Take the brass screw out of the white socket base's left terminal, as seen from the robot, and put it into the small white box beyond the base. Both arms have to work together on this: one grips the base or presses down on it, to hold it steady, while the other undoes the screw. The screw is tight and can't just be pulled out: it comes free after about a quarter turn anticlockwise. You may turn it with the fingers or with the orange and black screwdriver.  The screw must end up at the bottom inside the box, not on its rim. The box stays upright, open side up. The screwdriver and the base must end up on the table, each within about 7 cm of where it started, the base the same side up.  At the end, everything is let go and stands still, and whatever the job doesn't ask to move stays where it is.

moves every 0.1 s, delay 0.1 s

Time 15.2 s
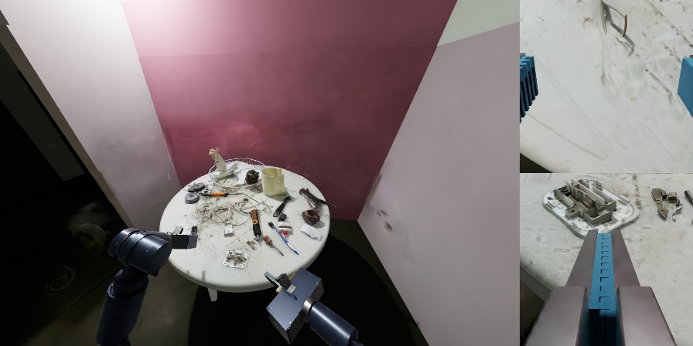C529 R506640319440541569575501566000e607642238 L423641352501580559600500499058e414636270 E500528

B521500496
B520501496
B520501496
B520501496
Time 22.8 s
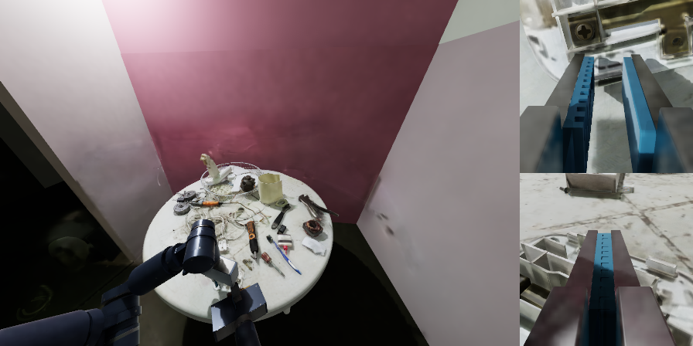C529 R471658328462529588592501539000e568636240 L462662319501600501594500466012e409619294 E500528

R500501500
hold
R500501500
R500503500
R500503500
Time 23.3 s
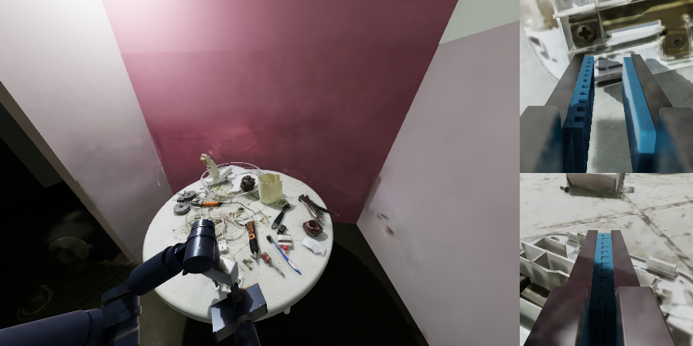C529 R471658328462528588592500539000e568636241 L462662319501600501594500466012e409619294 E500528

hold
Re502500506
Re502500506
hold
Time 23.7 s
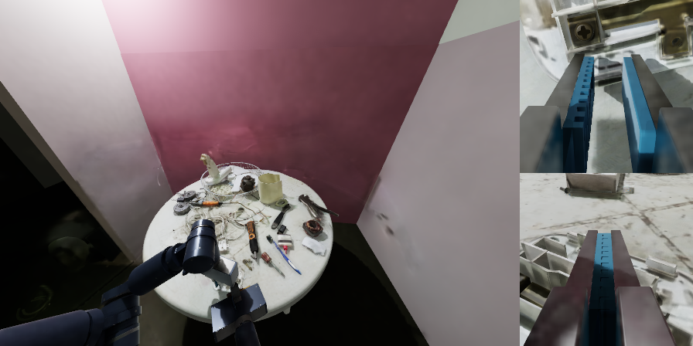C529 R471658328462528588592500539000e568636242 L462662319501600501594500466012e409619294 E500528

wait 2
L500500501
L499500502
L499500502
L499500502
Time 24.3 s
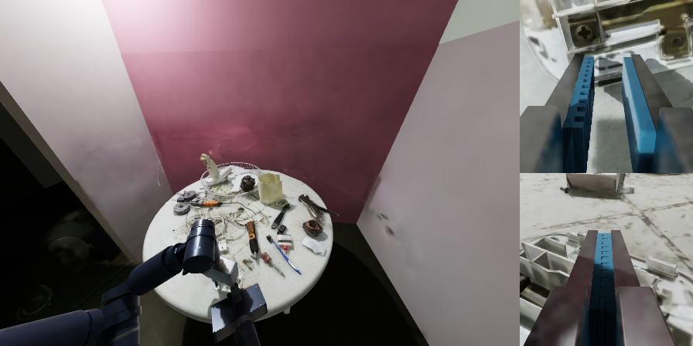C529 R471658328462528588592500539000e568636242 L462662319501600501594500466012e409619294 E500528

L498500502
L499500502
L499500502
L499500502
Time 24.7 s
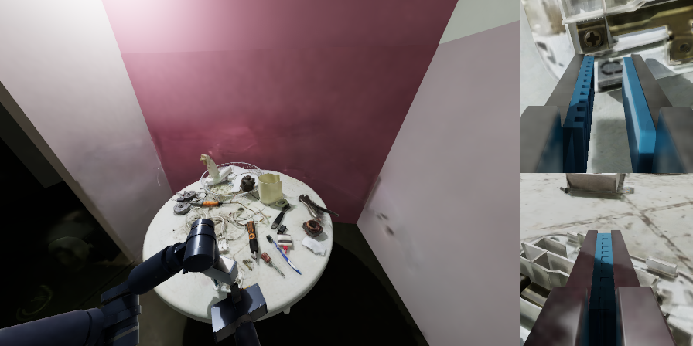C529 R471658328462528588592500539000e568636242 L461662320501600501594500466012e408619294 E500528

L499500502e504501498
L499500502e504502498
L498500502
L499500502
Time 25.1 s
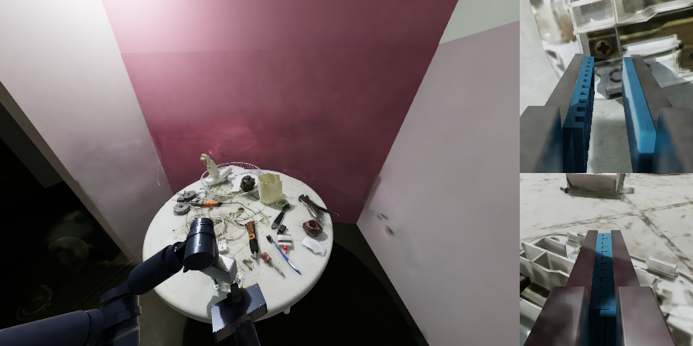C529 R471658328462528588592500539000e568636242 L461662321501600501594499466012e408620293 E500528

L499501501
L500502501
L500502500
L500501500
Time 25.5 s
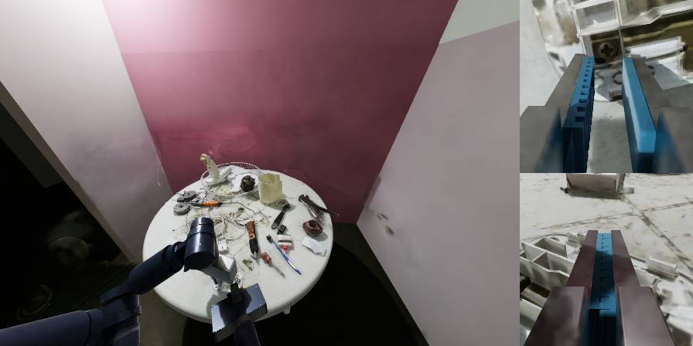C529 R471658328462528588592500539000e568636242 L461662322501600501594500466012e408620293 E500528

L500502500
L500502500
L500502500
L500502500
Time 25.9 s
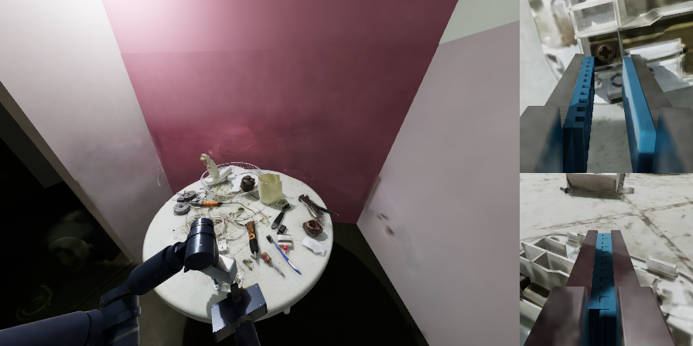C529 R471658328462528588592500539000e568636242 L461663322501600501594499466012e408620293 E500528

L500502500
L500500500
hold
hold
L500499500
L500498500
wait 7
L500500501
L500500502
L500500502500500500489
L500500500500500500489
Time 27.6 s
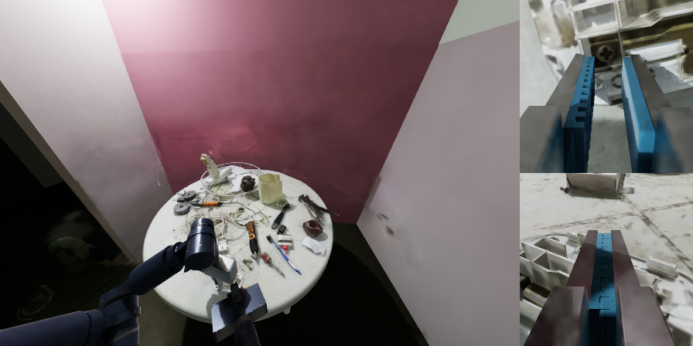C529 R471658328462528588592500539000e568636242 L461663322501600501594500466006e408620293 E500528

hold
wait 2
L501500500500489500496
L502500500500477500496
L502500500500475500496
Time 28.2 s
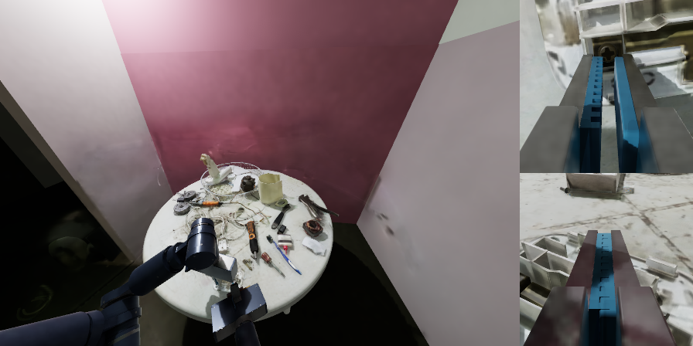C529 R471658328462528588592500539000e568636242 L461663322501600501599499488006e410621292 E500528

L502500500500476500496
L501500500500487500496
hold
L500499499500501500514
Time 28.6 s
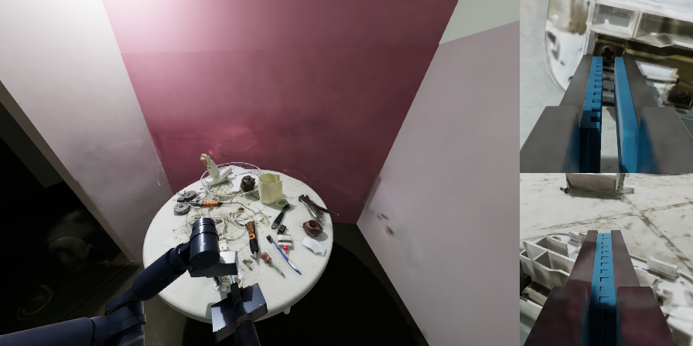C529 R471658328462528588592500539000e568636242 L461663322501600501600499505006e413622290 E500528

L500499498500502500506
L499500499500511500500
L498500501500520500500
L498500502500523500500
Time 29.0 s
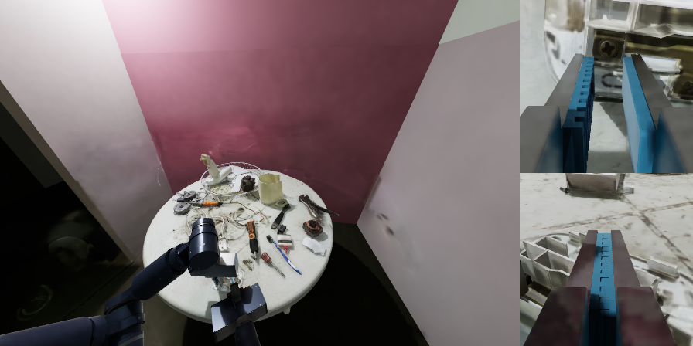C529 R471658328462528588592500539000e568636242 L461663322501600500599499483012e411621291 E500528

L498500501500524500500
L498500500500513500500
hold
hold
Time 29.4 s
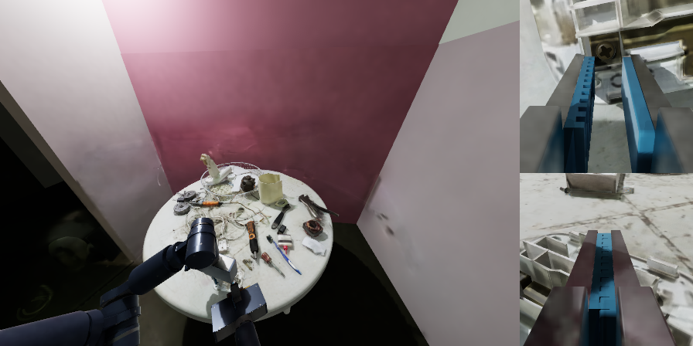C529 R471658328462528588592500539000e568636242 L461663322501600500594499467012e408620293 E500528

hold
L500499501
L500499503
L501500502
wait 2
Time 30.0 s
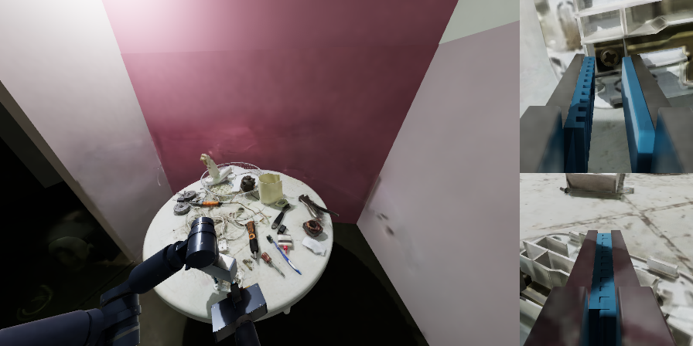C529 R471658328462528588592500539000e568636242 L461663323501600501594500467012e408620294 E500528

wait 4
L500501500
L500501500500500500489
L500500500500500500489
L501500501500500500494
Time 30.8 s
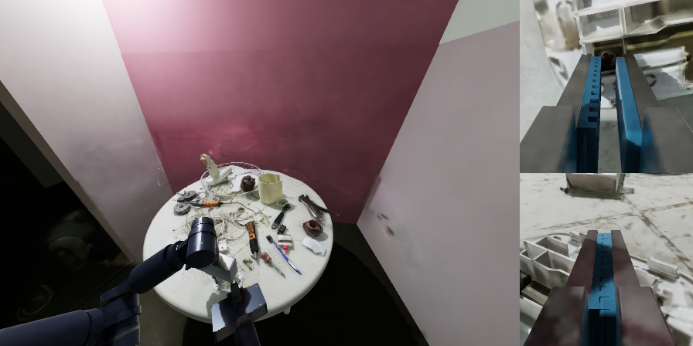C529 R471658328462528588592500539000e568636242 L461663323501600501594499467006e408619294 E500528

L500500500500500500495
L500500500500500500495
L500500500500500500495
L501500500500490500495
L502500500500480500495
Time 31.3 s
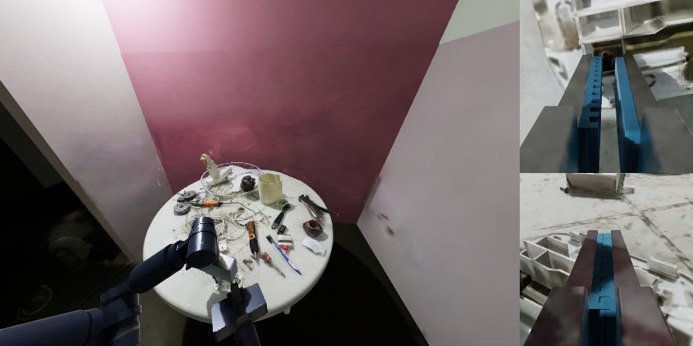C529 R471658328462528588592500539000e568636242 L461663323501600501596500473006e409620293 E500528

L501500500500478500495
L502500500500478500495
L501500499500488500495
hold
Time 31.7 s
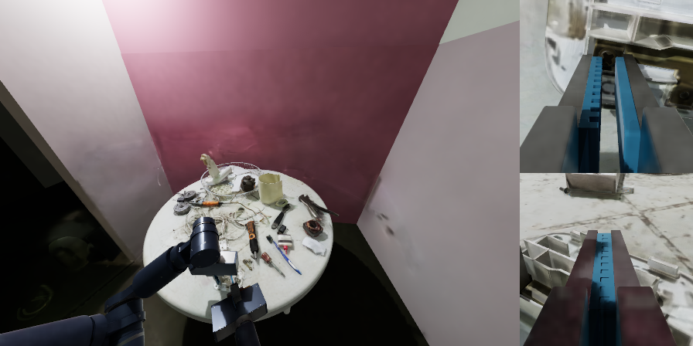C529 R472658328462528588592500539000e568636242 L461663323500600501600500501006e412622291 E500528

L500500500500501500514
L500500499500502500506
L500499500500511500500
L498499501500520500500
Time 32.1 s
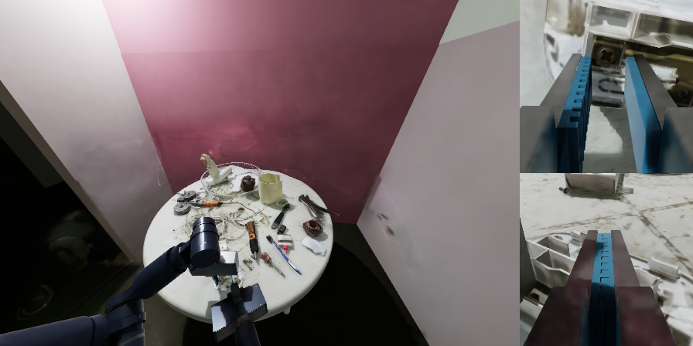C529 R472658328462528588592500539000e568636242 L462663323501600501600499494013e411621291 E500528

L497500501500522500500
L498501501500523500500
L498501500500513500500
L499500500
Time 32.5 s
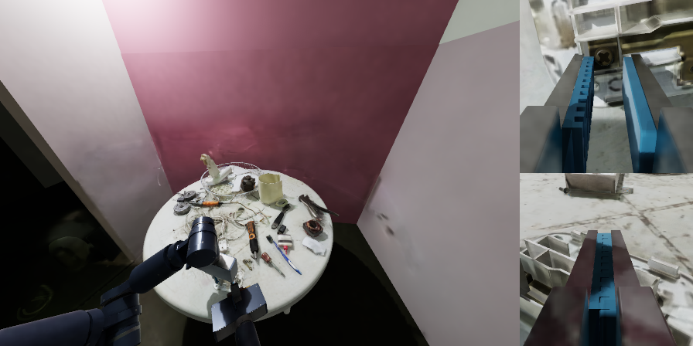C529 R472658328462528588592500539000e568636242 L461663323501600500594499465012e408619294 E500528

L500500500500500500489
L500500500500500500489
L499500500500501500495
L499500500500501500495
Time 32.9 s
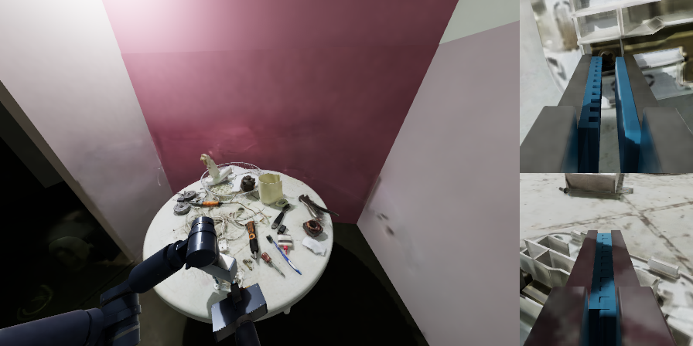C529 R472658328462528588592500539000e568636242 L461663323501600501594499465006e409620293 E500528

L500500499500500501495
L501500500500490500495
L502500500500479500495
L502500499500477500495
L502500499500478500495
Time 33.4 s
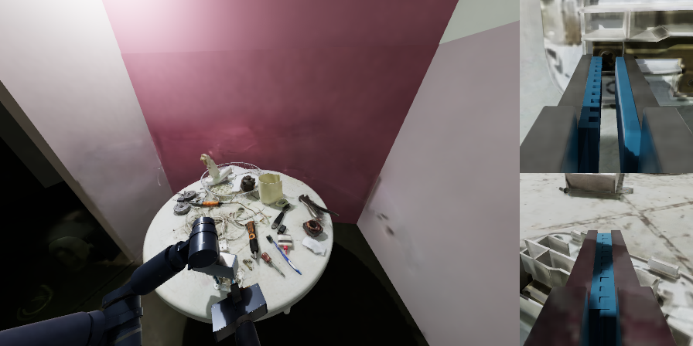C529 R472658328462528588592500539000e568636242 L461663323501600501600499494006e411621292 E500528

L501500500500488500495
hold
L500500499500501500514
L500499499500502500506
